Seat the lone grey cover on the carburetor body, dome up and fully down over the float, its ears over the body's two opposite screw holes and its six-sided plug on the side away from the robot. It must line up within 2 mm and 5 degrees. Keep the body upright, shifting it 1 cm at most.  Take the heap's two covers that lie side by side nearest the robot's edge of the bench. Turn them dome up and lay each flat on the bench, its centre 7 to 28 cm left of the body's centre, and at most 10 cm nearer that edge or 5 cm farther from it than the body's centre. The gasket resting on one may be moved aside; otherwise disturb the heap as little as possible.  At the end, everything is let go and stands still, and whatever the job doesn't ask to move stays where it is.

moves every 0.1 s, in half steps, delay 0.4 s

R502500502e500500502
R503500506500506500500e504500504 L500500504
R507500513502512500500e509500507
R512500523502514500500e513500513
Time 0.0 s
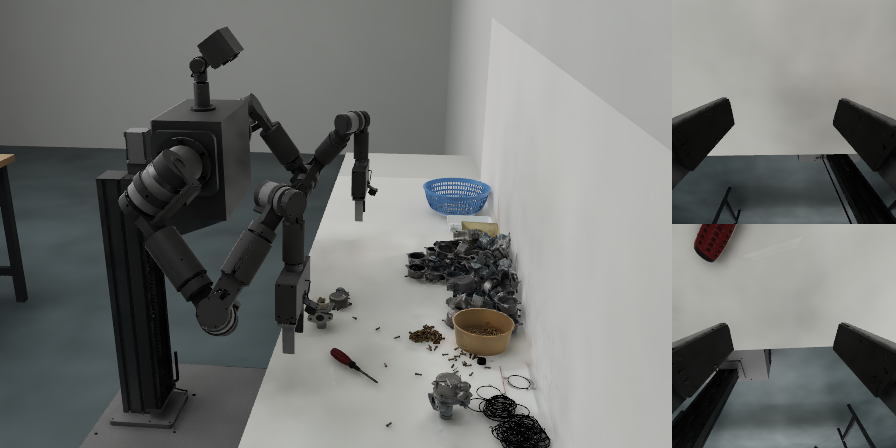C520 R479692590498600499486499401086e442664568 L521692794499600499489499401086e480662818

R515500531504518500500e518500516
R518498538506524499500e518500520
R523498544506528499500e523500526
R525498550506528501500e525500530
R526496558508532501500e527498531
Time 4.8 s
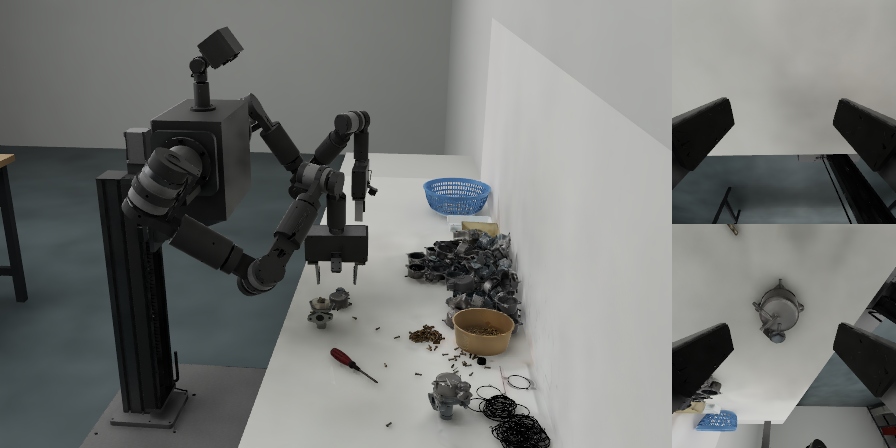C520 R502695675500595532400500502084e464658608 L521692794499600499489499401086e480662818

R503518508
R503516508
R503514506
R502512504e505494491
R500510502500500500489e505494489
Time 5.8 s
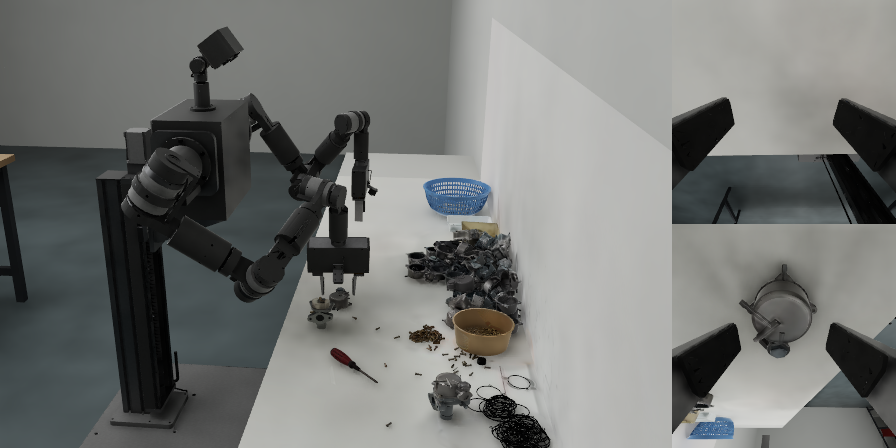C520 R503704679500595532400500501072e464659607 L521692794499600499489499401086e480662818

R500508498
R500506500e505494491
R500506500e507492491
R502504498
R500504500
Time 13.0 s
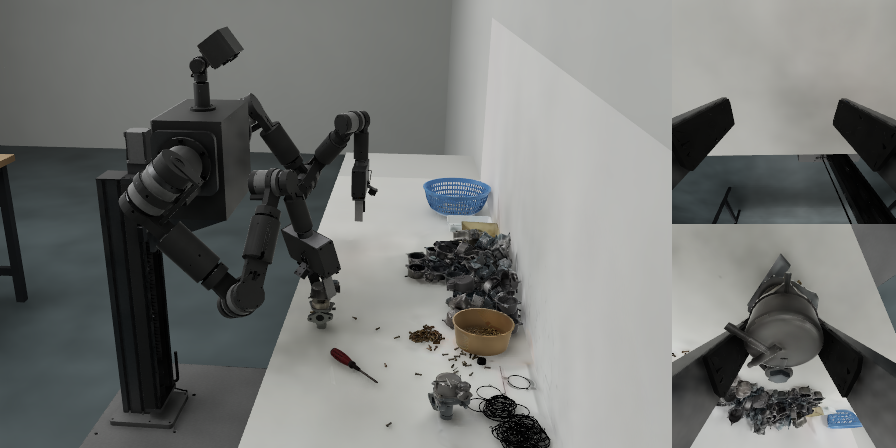C520 R495689647525595519441499581054e454667596 L521692794499600499489499401086e480662818

Re493508513
Re495506513
hold
hold
hold
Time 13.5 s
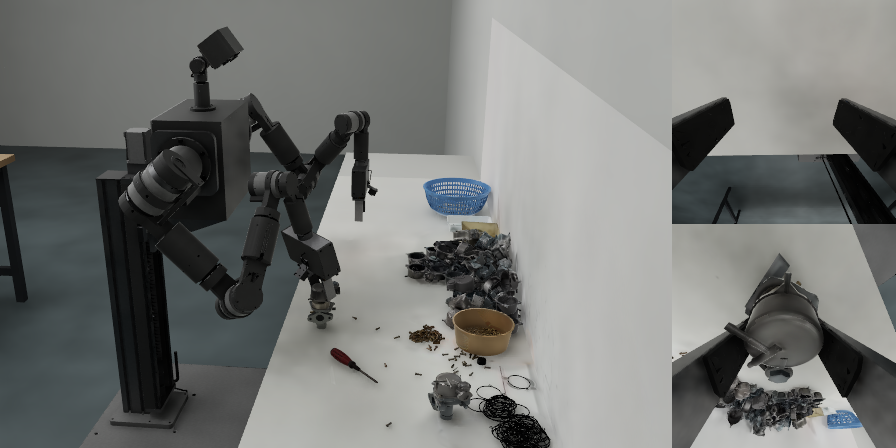C520 R495690647525595519441499581054e453668596 L521692794499600499489499401086e480662818

R500504498
R500506496
R498506496
R498504498
R500504500
R500504500
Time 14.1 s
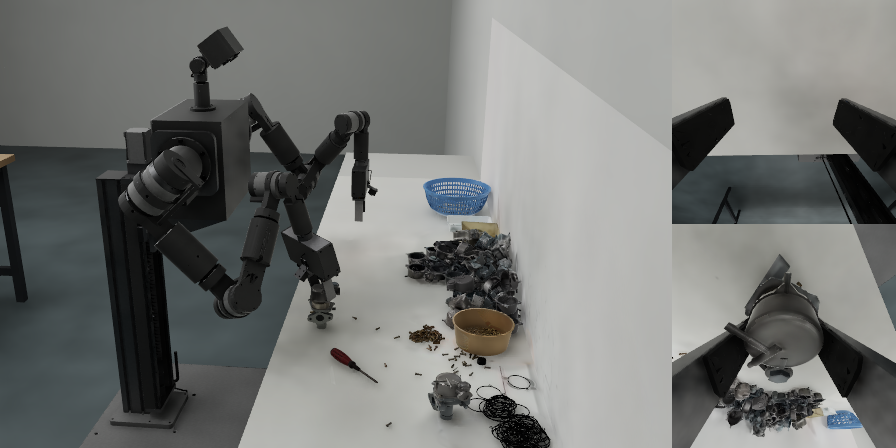C520 R494691647525595519441499581054e452669597 L521692794499600499489499401086e480662818

R500504500e491510511
R500504500e489510513
R500506500
R500506500
R500504500
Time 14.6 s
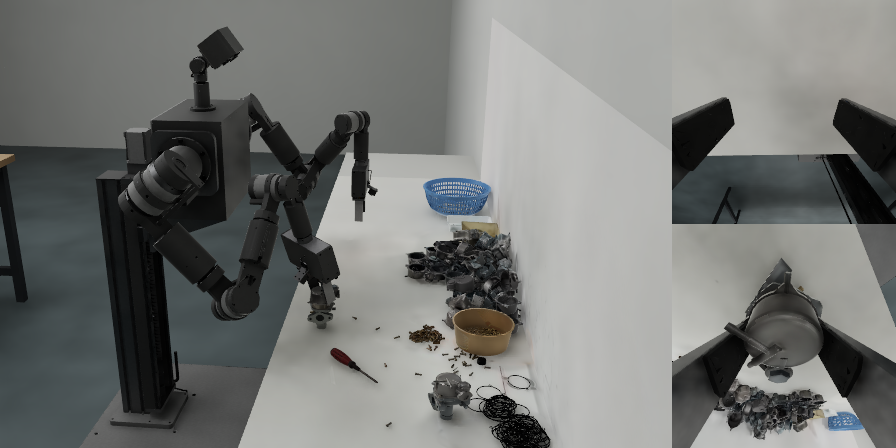C520 R494692647525595519441499581054e451670596 L521692794499600499489499401086e480662818

R500504500
R500504500
R500504500e491508511
R500506500e489510513
R500506500
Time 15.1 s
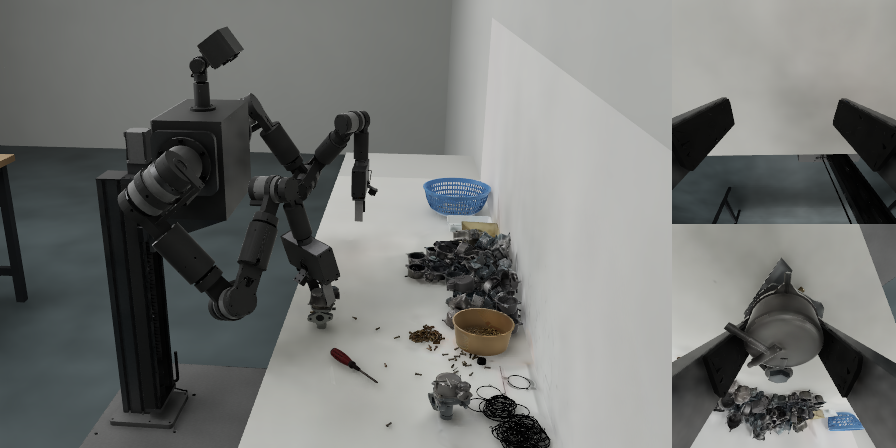C520 R494693647525595519441499581054e449671598 L521692794499600499489499401086e480662818

hold
hold
hold
hold
hold
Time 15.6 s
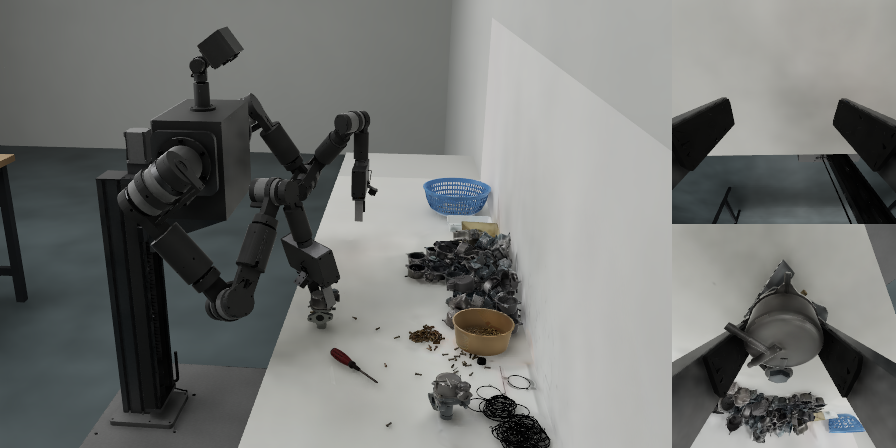C520 R494695646525595518441499581054e448673599 L521692794499600499489499401086e480662818

R500502500
R500504500
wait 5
R500502500500500500515
R500502500500500500515
R500500500500500500509
hold
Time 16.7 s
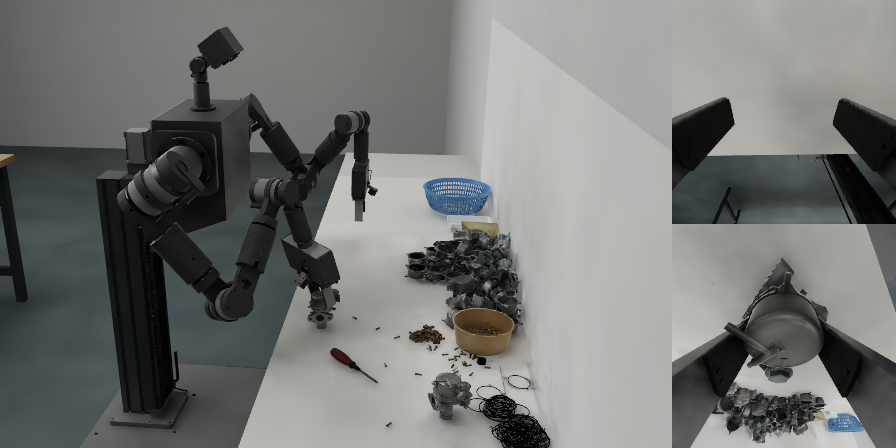C520 R494695647525595519441499581054e447673599 L521692794499600499489499401086e480662818

hold
hold
R500486500500500500511
R500472500500500500511
R500452500500500500509
R500436500500500500506
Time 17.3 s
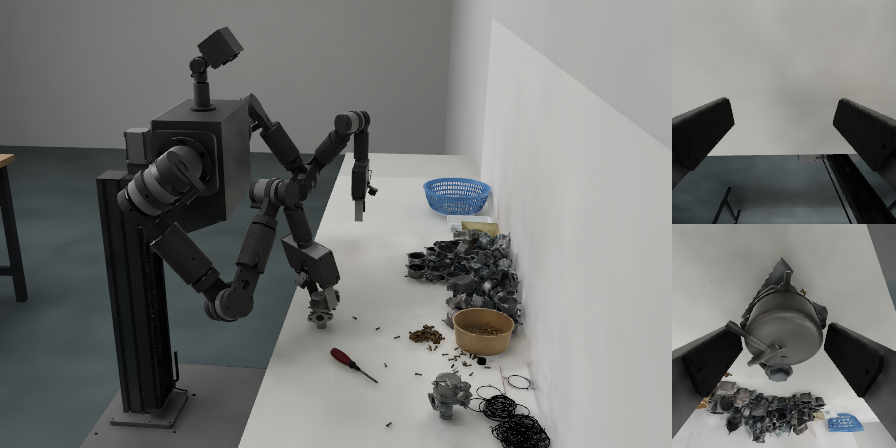C520 R494695647525595519441499581070e448672599 L521692794499600499489499401086e480662818

R502460502
R502490502
hold
hold
L507504487e503500494
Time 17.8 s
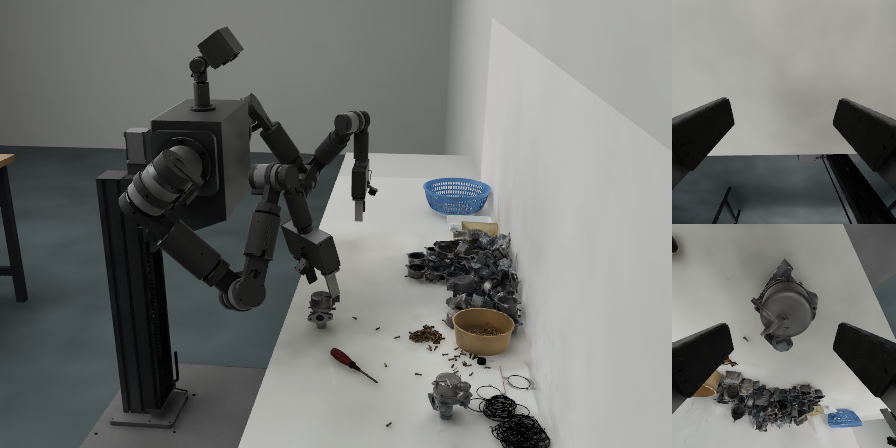C520 R494685646525595518441500581086e454669603 L521692794499600499489499401086e480662818

L529512455498496496500e512496477
L555520412497490490500e522492458
L575526374499490486500e530486437
L589528346500492478500e534478420
L593520329501492470500e533472412
L590508324502496464500e528464407
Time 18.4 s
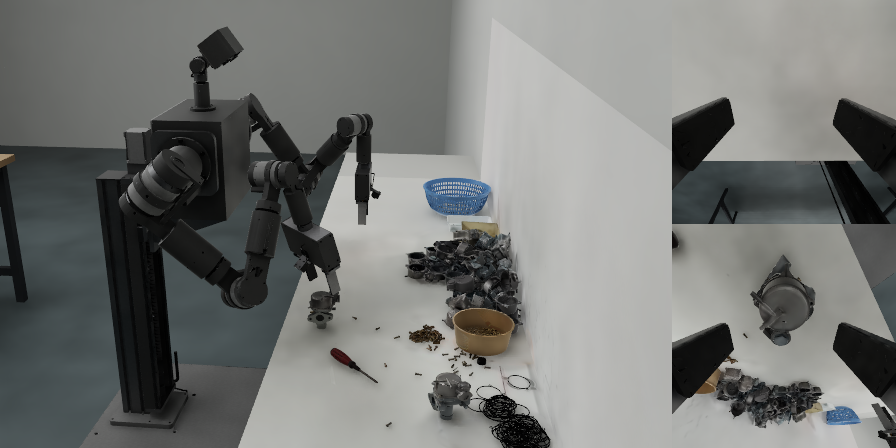C520 R495684647525595519441499581086e455668604 L525694788501600498492499400086e482661814

L586492324500502458500e523462407
L576480339500506458500e515460416
L560470359498508460500e508462427
L543470391497510468500e505470447
L523480435498508482500e501482470
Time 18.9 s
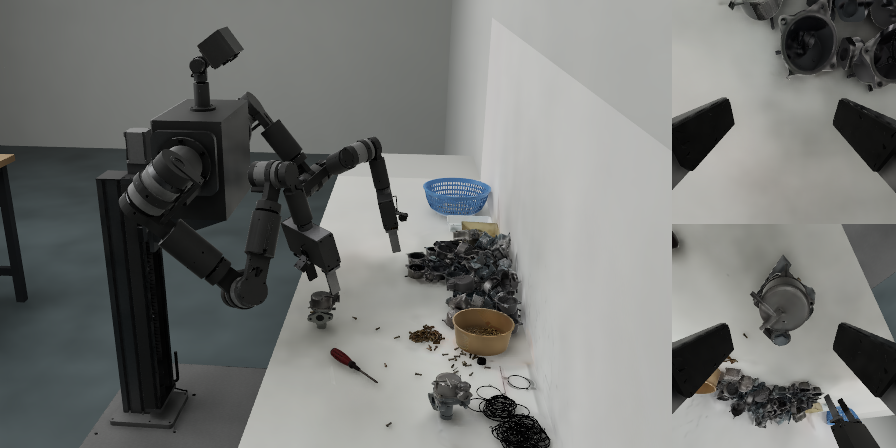C520 R495684647525595519441499581086e455668604 L549699745527596500499500400086e490655793

L507490475499502492500e501492486
L502498496
hold
hold
hold
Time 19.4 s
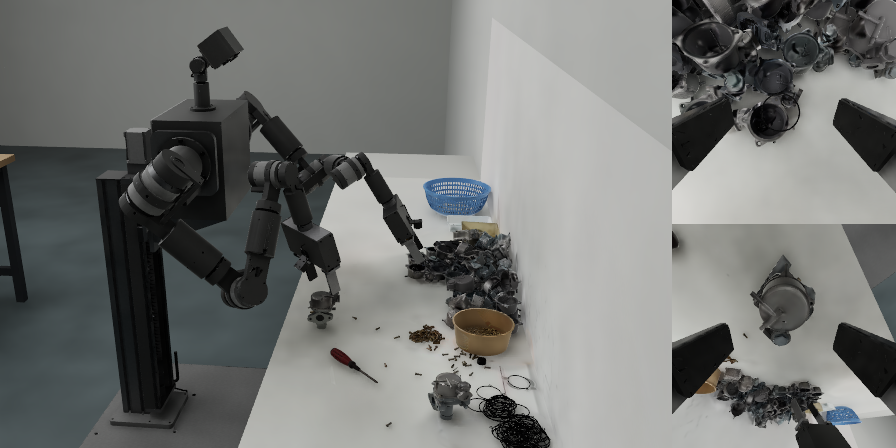C520 R495684647525595519441499581086e455668604 L561694716552585496493499400086e492647778

L504506502502490496473
L508512503501482492473
L506512501501484492490
L504512502501486494500e481514474
L506512501501486494500e479514474
L504512502499486494500
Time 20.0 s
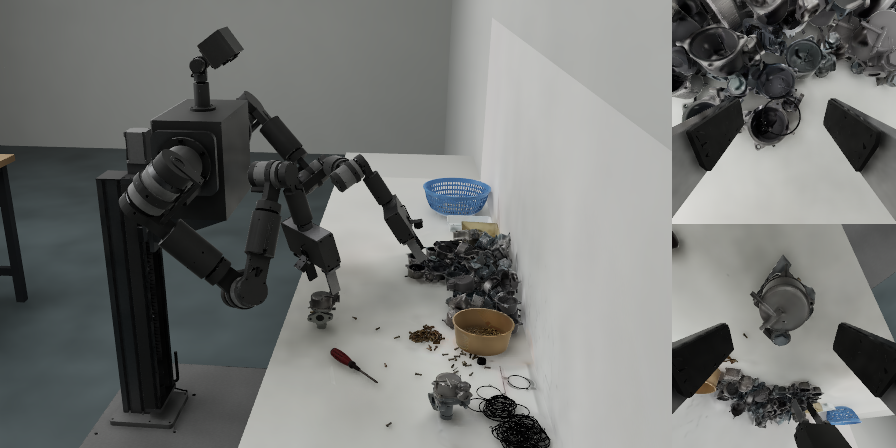C520 R495684647525595519441499581086e455668604 L562694717555584499499500400066e491647776

L504510502500488496500
L504508502502490496500
L504506502502490496500
L504506502500492496500
L504506500500492496500e486508485
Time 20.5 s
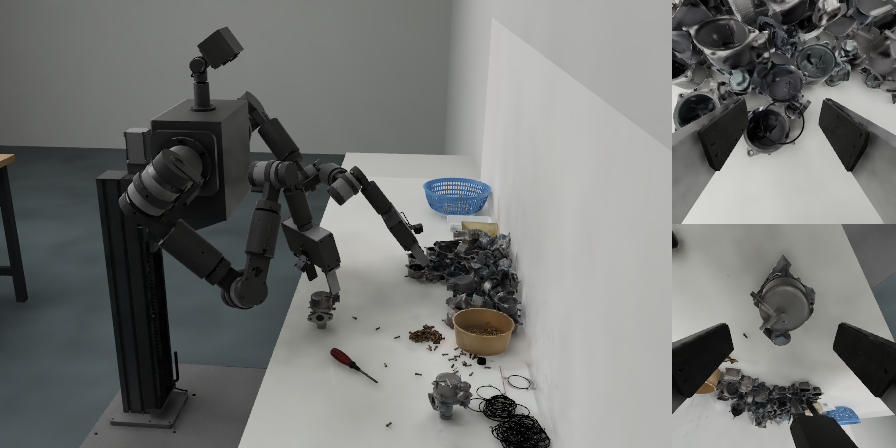C520 R495684647525595519441499581086e455668604 L563697717559580508513500401060e488649770

L502506502502492496500e486506481
L502504500502494496500
L502506500500496498500
L502504500
L500504500
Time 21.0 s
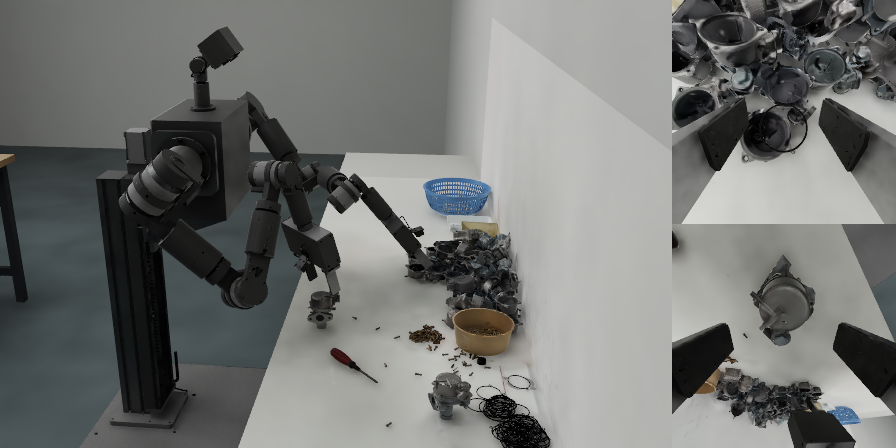C520 R495684647525595519441499581086e455668604 L565699718562578514522500402060e486649766

L500504500
L500504500
L500506500
L500506500
L500506500
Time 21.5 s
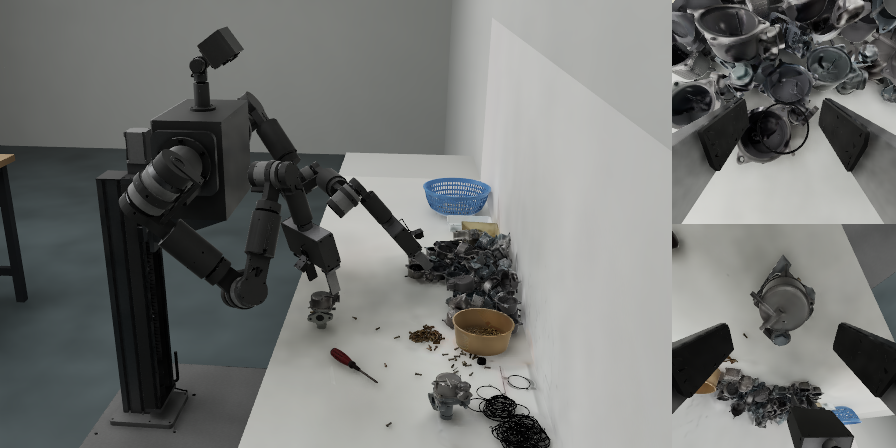C520 R495684647525595519441499581086e455668604 L565700718562577515524500403060e485649765

L500504500
L500504500
L500506500
hold
hold
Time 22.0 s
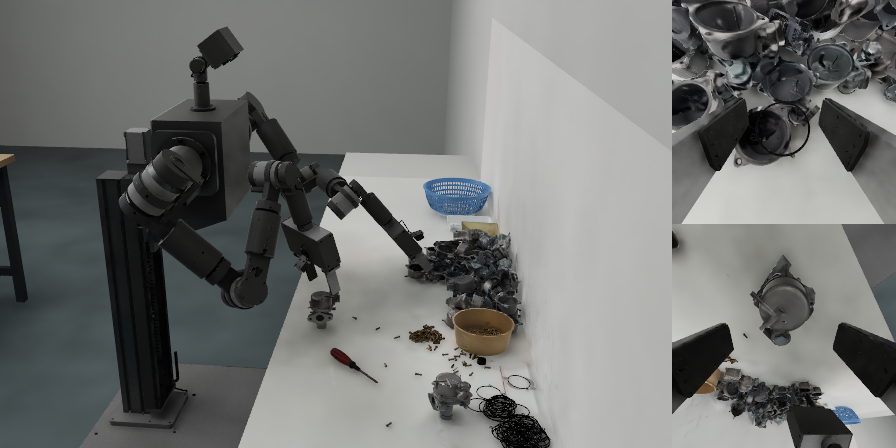C520 R495684647525595519441499581086e455668604 L565701718562577515524500403060e485649765

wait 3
L498502500
L496506498
L498510498
L500510500
L500506500
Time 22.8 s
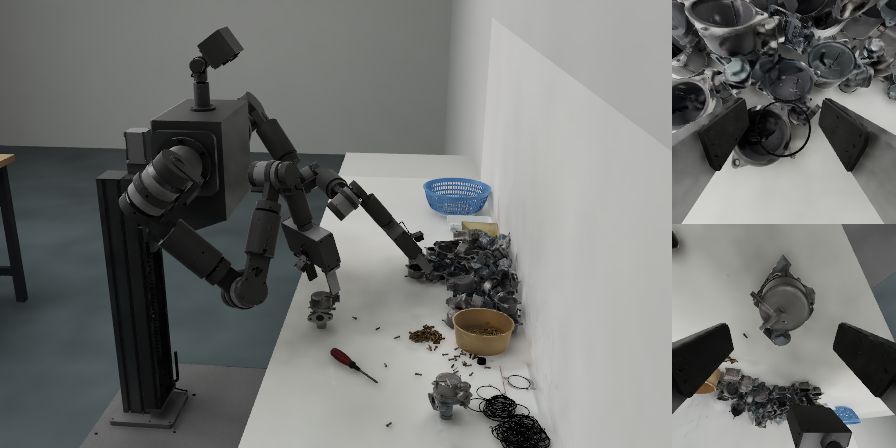C520 R495684647525595519441499581086e455668604 L565702718562577515524500403060e485649765

hold
L500502500500500500487
L498502500500500500487
L498500500500500500495
hold
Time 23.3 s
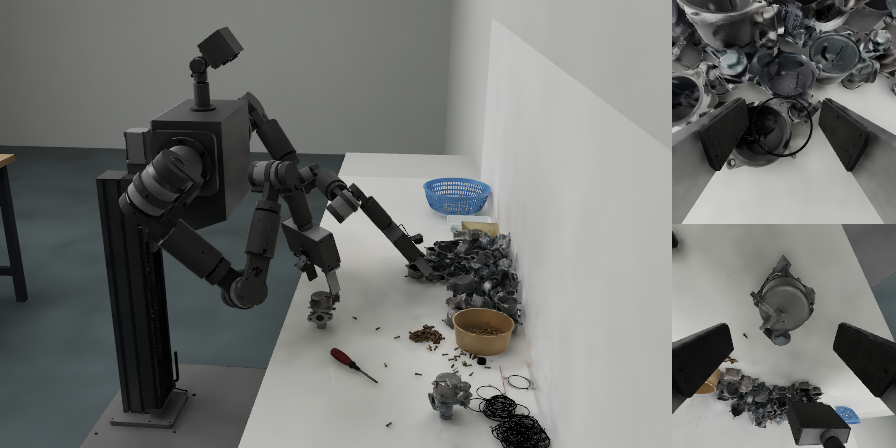C520 R495684647525595519441499581086e455668604 L565704718562577515524500403060e485650765

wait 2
L500494498500500500507
L500486500
L480476500
L462466502
L474482501
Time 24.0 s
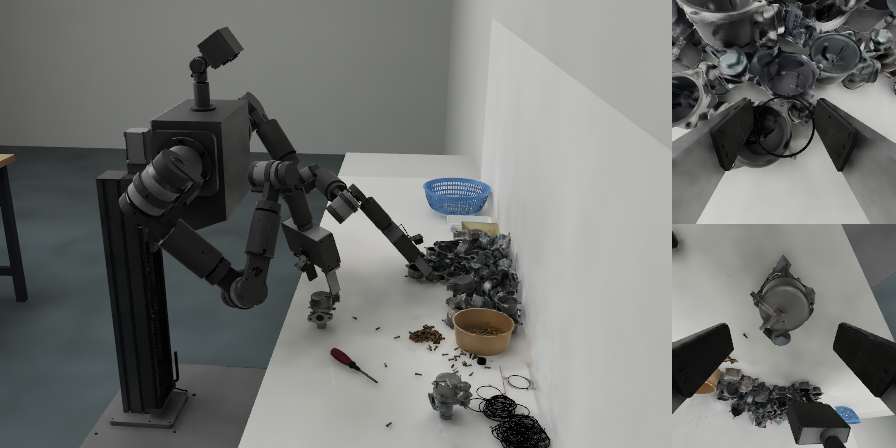C520 R495684647525595519441499581086e455668604 L565704718562577515524500403051e484650765

L494498501
hold
hold
hold
L488502501
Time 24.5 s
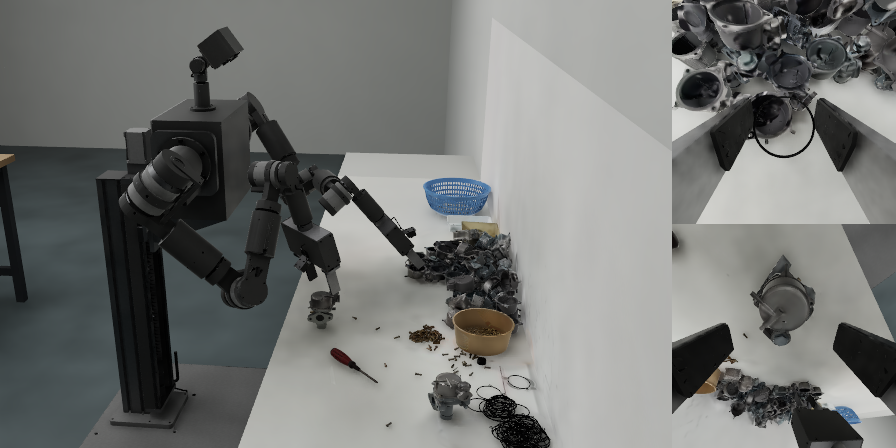C520 R495684647525595519441499581086e455668604 L559699717562577515524499403051e484652766

L478504502
L474508501
L474508501
L474508501e476526497
L472508503e473528495
L470510503
L474508501
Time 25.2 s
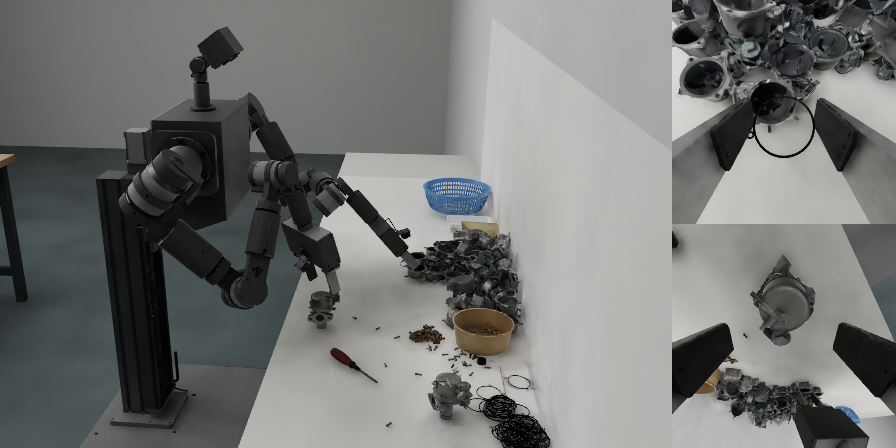C520 R495684647525595519441499581086e455668604 L555700717562577515524499403051e482655767

L476512502
L476516502
L488510501e479516494
L494514501e479514492
L492522499
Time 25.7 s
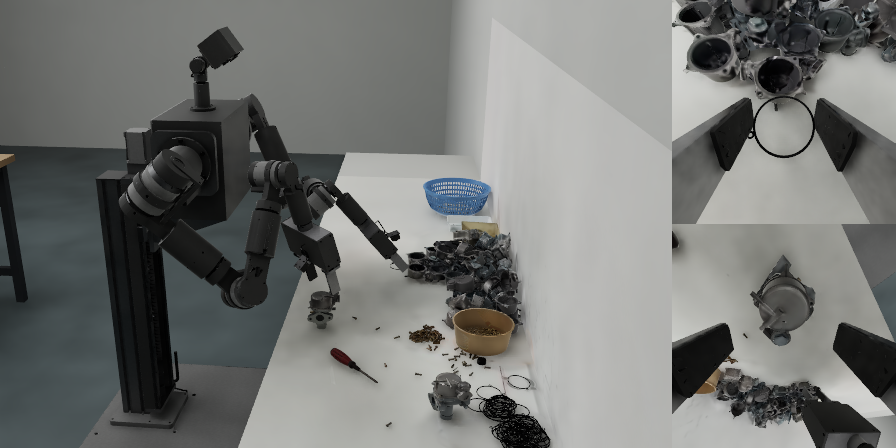C520 R495684647525595519441499581086e455668604 L548702717562577515524499403051e478660767

L494524499
L498526500
L500520500
L500512500
L500506500500500500514e487508495
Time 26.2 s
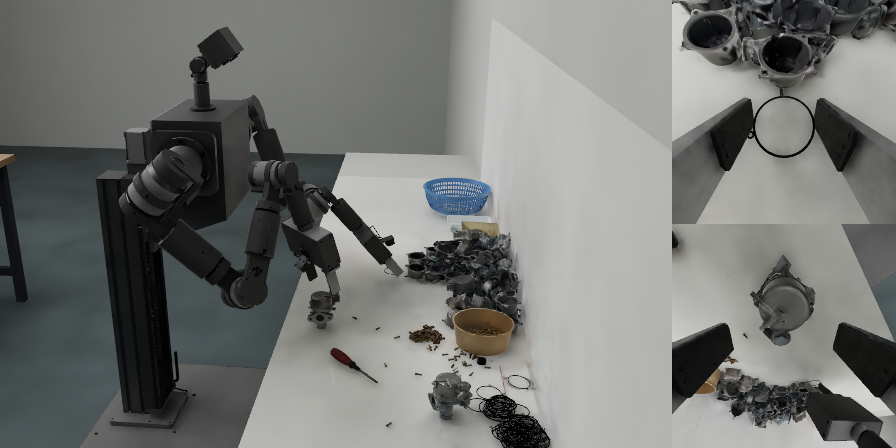C520 R495684647525595519441499581086e455668604 L545706718562577515524499403051e474664767

L500502502500500500508e487506493
hold
hold
hold
hold
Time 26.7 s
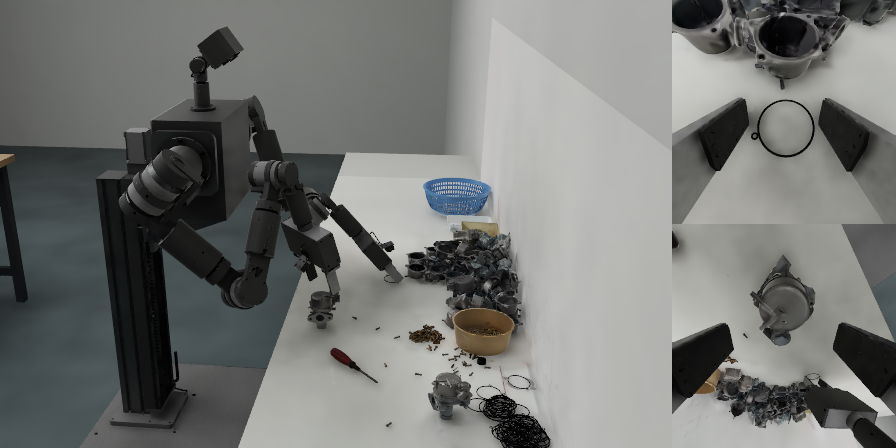C520 R495684647525595519441499581086e455668604 L545710719562577516524500403060e472666767

hold
L500488500
L500476500
L504476498500514504460
L508480497503530508460
L508482501503534510479
L510480501503534510491
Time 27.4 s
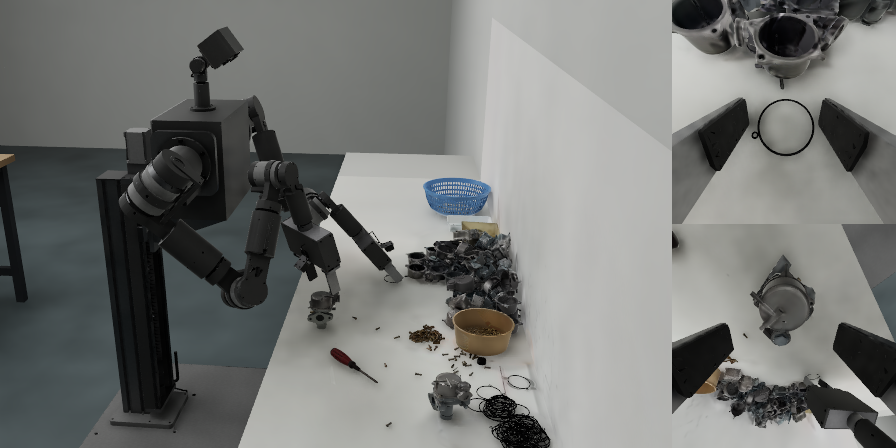C520 R495684647525595519441499581086e455668604 L545709718562577515524500403060e472666768

L510480501503534510500
L510480501503534510500
L512486501503534508500
L512490501503532508500
L512492501503532510500
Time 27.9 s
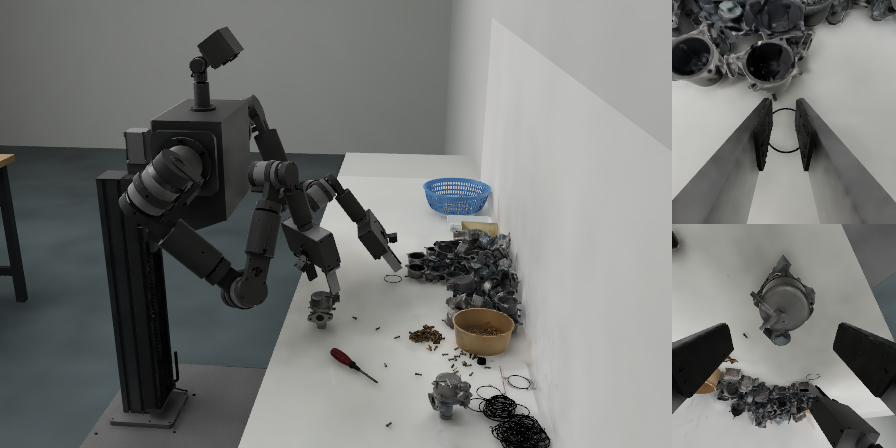C520 R495684647525595519441499581086e455668604 L546703718558582500495504400018e476665775

L514492499503532510500
L514490499503532508500
L514488501501532508500
L512492501501532510500
L512490501503532510500
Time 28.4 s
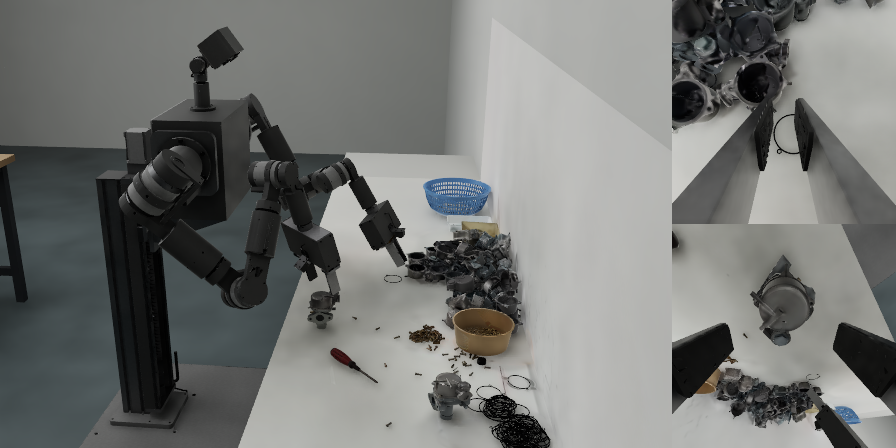C520 R495684647525595519441499581086e455668604 L549700717548587485463505407017e483662783

L514490501503532508500
L514490499503532508500
L514490501503532510500
L512488501503532510500e531446507
L506492499500516504500e519466506
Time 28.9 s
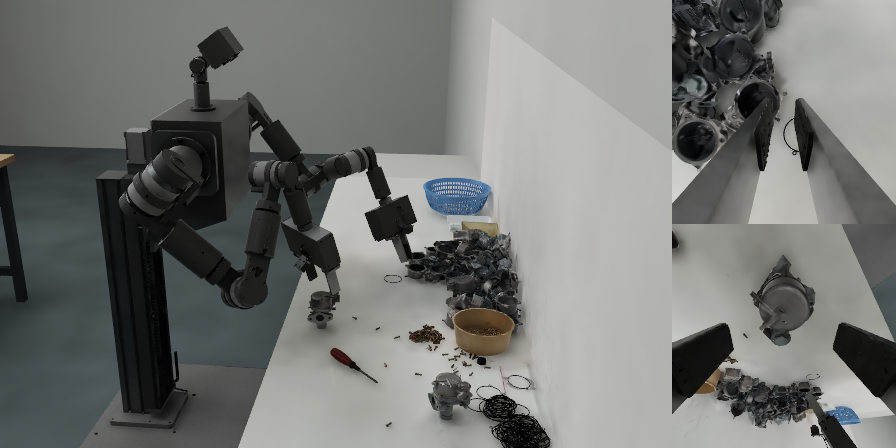C520 R495684647525595519441499581086e455668604 L552697717534590474435503424017e490654788

L502496500
hold
hold
hold
L500506500
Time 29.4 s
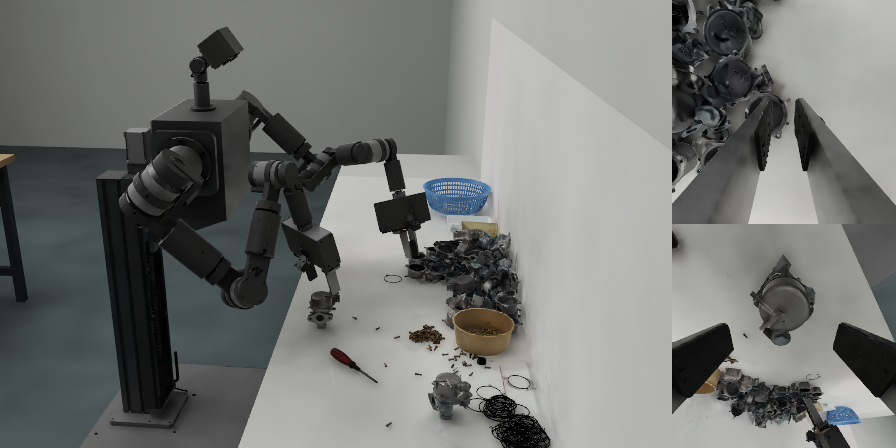C520 R495684647525595519441499581086e455668604 L556695717522593469419500441017e496644789

L500512500
L500514500
L500512500
L500510500
L498510500
L498510500e503496508
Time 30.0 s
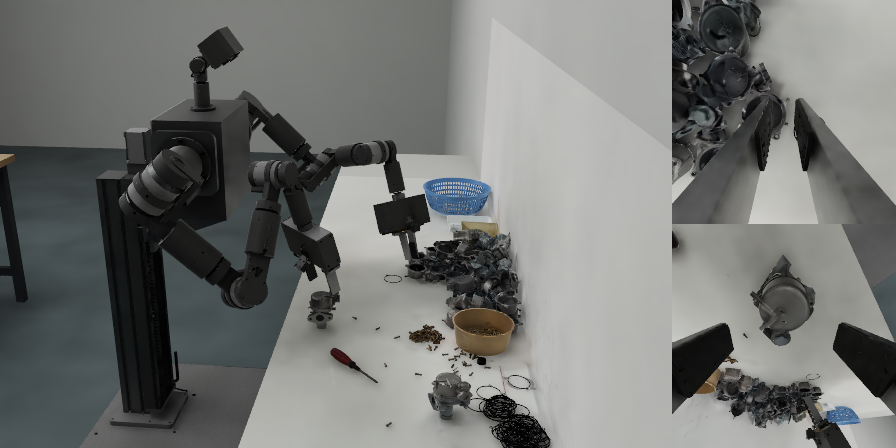C520 R495684647525595519441499581086e455668604 L555696717522592469419499441017e495645789

L500508502e505494508
L500508502
L500506500
L500506500
L500506500
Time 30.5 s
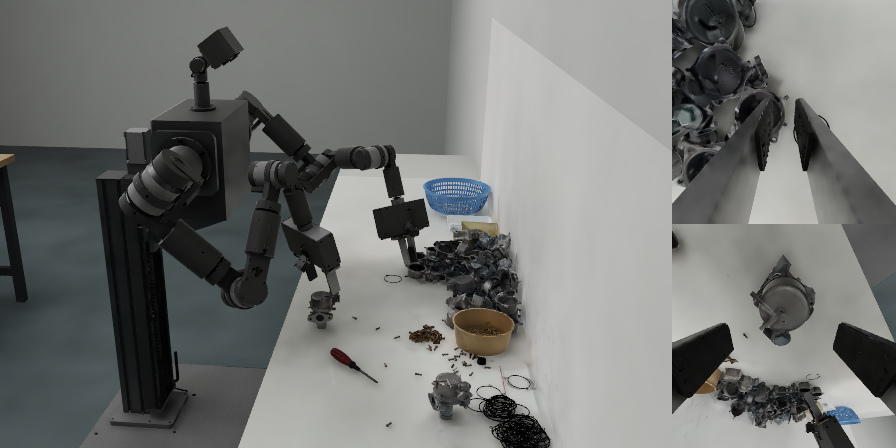C520 R495684647525595519441499581086e455668604 L555700717522593469419499442017e495646790

L500504500
L500504502
L500506502
L500506500
L500504500
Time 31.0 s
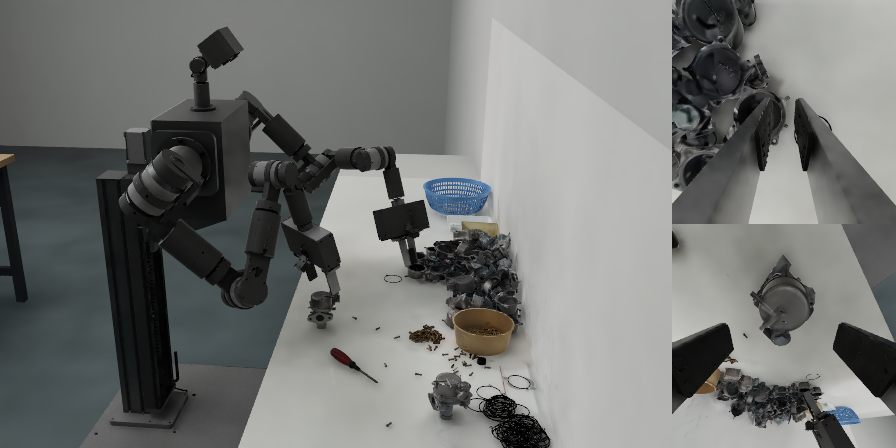C520 R495684647525595519441499581086e455668604 L555701717522592469419499441017e495646790

L500504500
L500504500
L500506500
L500506500
hold
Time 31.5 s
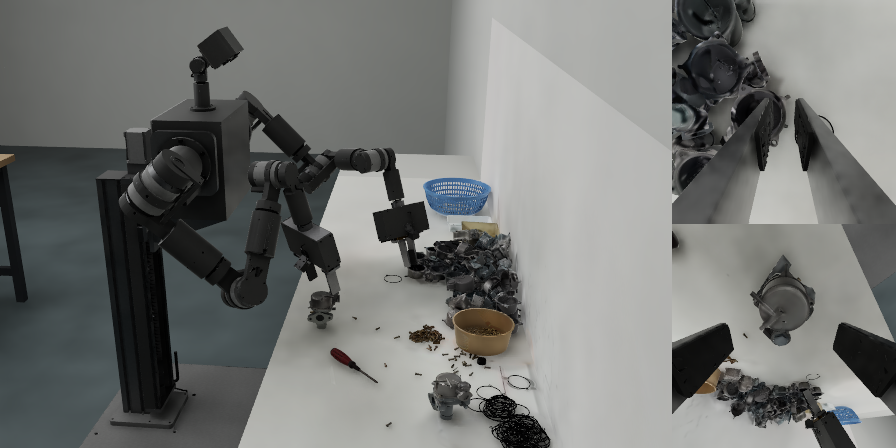C520 R495684647525595519441499581086e455668604 L555702717522592469419499441017e495646791

hold
hold
hold
hold
L500506502500502500500
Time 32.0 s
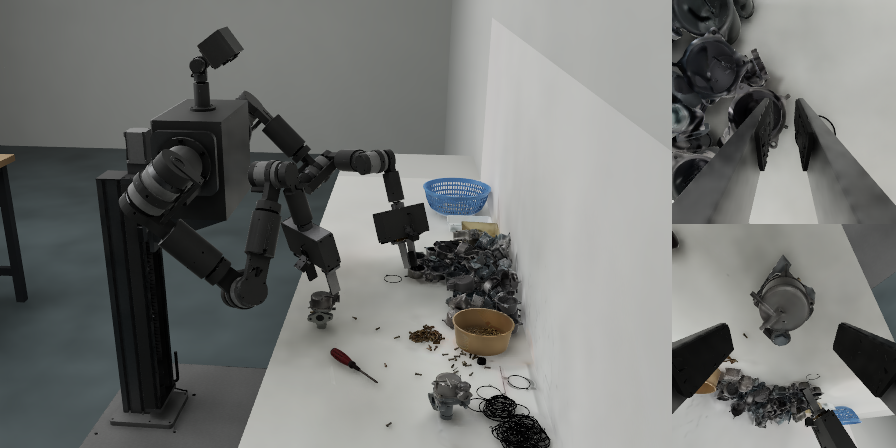C520 R495684647525595519441499581086e455668603 L555703717522592469419499441017e495647791

L502512504
L500516504
Re506492481 L500518502
Re508490479 L500516500
L500514500
L500510500
L500506500
L500502500500500500484
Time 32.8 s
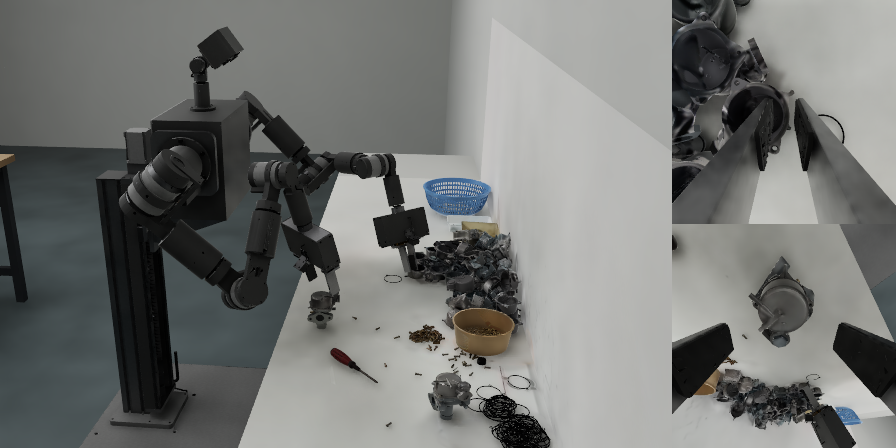C520 R494685647524595518442499581086e455667602 L555706718522592469419499442017e494648791

L500500500500500500484
L500500500500500500492
L500500500500500500492
L500500500500500500492
R500494500 L490496497
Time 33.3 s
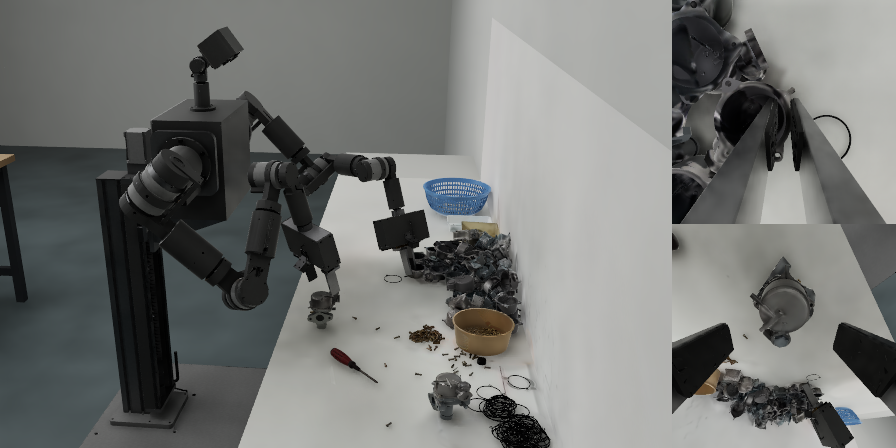C520 R494685647524595518441499581086e456667601 L555708718522592469419499442009e494649791

R500490500 L477494496
R500486500e515484488 L478486498
R500482500e519480486 L484476500
R500472498 L486456499
R500464500 L484438498
R507478511510504501500 L485452493491506495492
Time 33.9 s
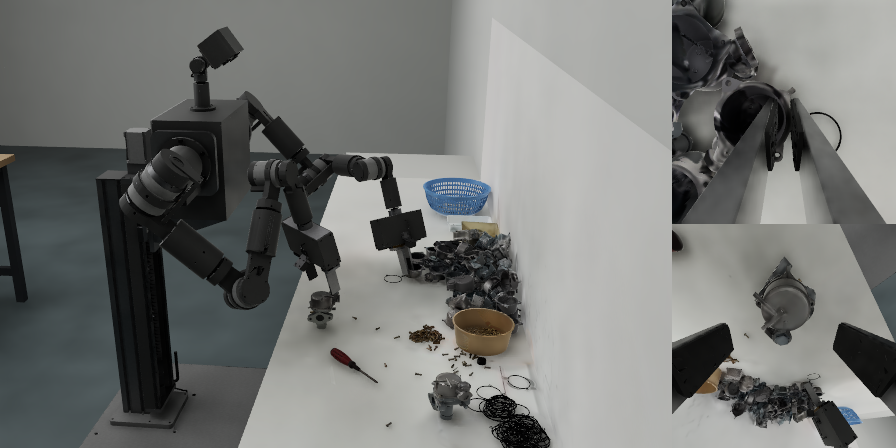C520 R494683647524595518441499581086e457666601 L553707717522592468419499442009e493650792

R514494521521508504500e498500480 L487472489483512490492
R512498519519508504500e496500476 L489486491483512492492
R514498519517508504500 L489486491483512492492
R516498522521508506500 L487480489481512488492e475536531
R512498519519506504500 L487484491483510490492e476532525
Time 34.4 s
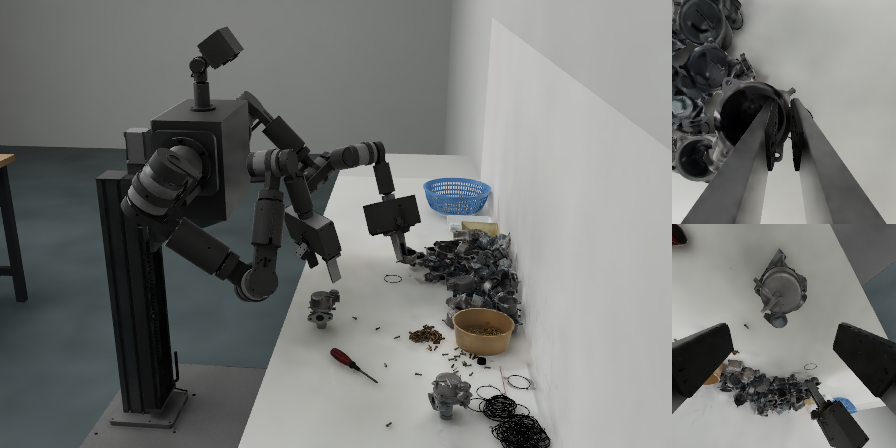C520 R495677648525594523443495582086e461662601 L548696717523591464417499445009e493650795

R512498519519508504500 L487488493483512492492
R514496523521510504500 L487480489481514490492
R512496519519508504500 L489484491483510492492
R514496519519506504500 L489484491483510492492
R516496520521508504500 L485480490481512490492
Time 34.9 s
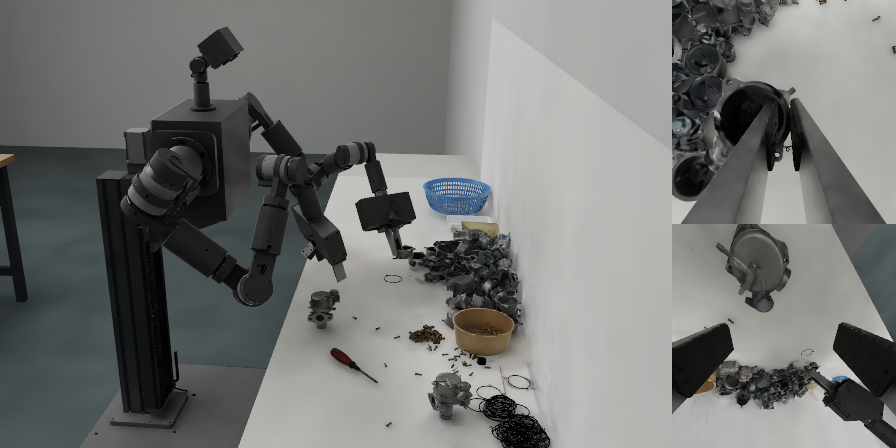C520 R499676653523590538450477584086e458664598 L545691714526581447411499455009e488658804

R512496519519508504500 L487484491483512490492
R512494519519508504500 L489484491483512490492
R514492523521508504500 L487480489481512490492
R514494521519508504500 L487482491483510492492
R514494519519508504500 L487482491483510492492
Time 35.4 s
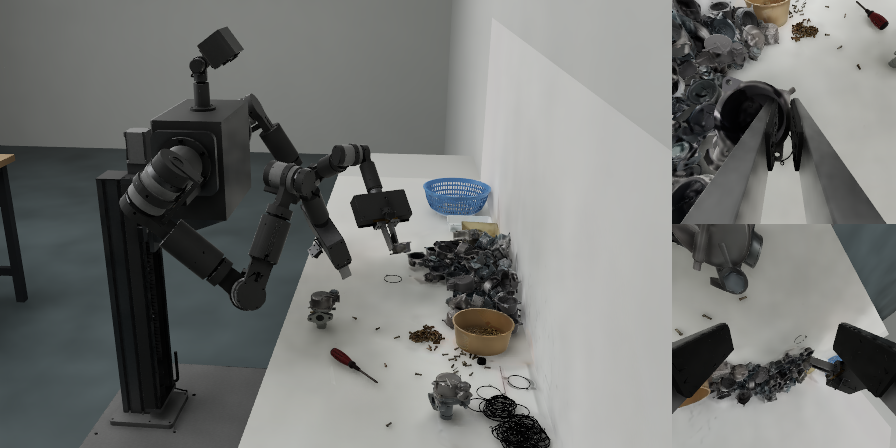C520 R503675659523582552458460581086e455668599 L542686711526568431406501465009e482663811

R514492521521508504500 L487480489481512490492
R512492521519508504500 L487484491483512490492
R512492519519508504500 L487482491483512492492
R514490521521508504500 L487480491481512492492
R514490521519506504500e487508495 L487482491481512492492
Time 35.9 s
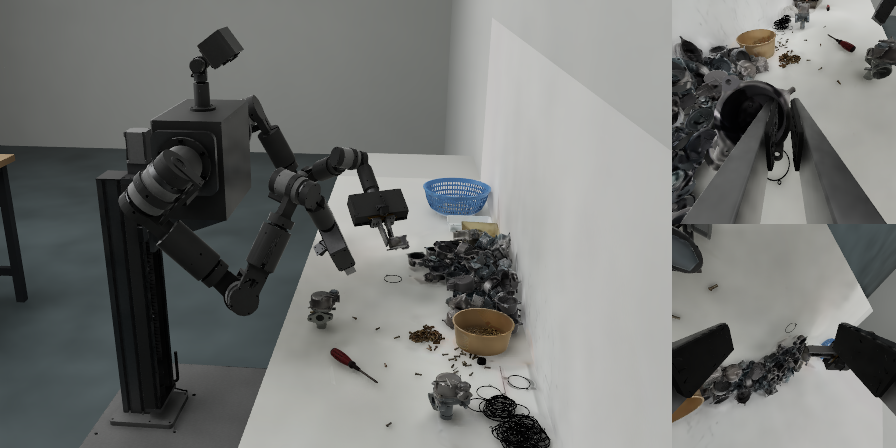C520 R507673664525572565465444575086e451671601 L539681709524552418403506476009e477667816

R514490519519506504500e487508493 L487482491483512492492
R514490519521508504500 L487480489481512490492
R514490521519508504500 L487480491481510490492
R514488519519508506500 L487482493483510492492
R514486521521508506500e484510498 L487480489483512492492
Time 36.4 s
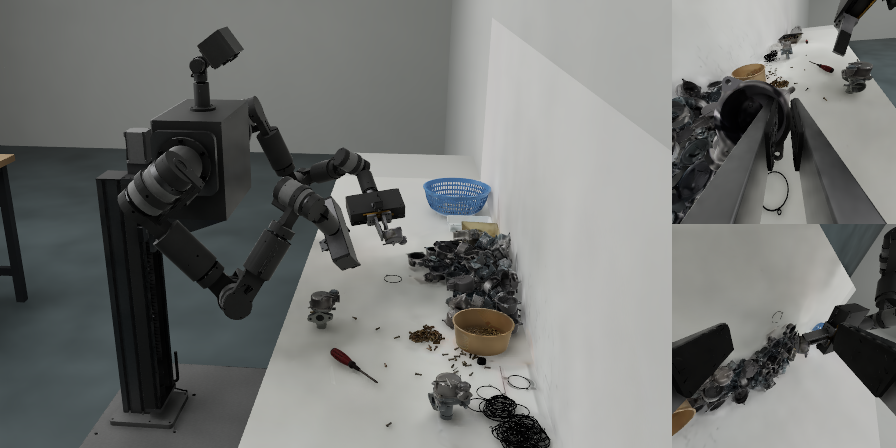C520 R511670670528560575473430566086e447674603 L535675706517535408402512486009e473669819

R512488521521508504500e481510492 L487480491481512492492
R512488519519508504500 L487480491481512492492
R514488519519508504500 L487480489483512492492
R514486519519508504500 L487480489483512492492
R516482522523510506500e480510504 L483476490477514488492
